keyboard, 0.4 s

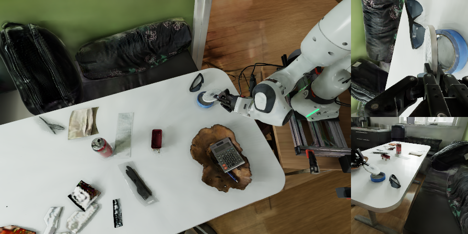R 208 779 506, -59 53 61, 38 85 -38, 9. Camera 878, 0 89 45, 100 0 0

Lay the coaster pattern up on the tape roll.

> a1 x9
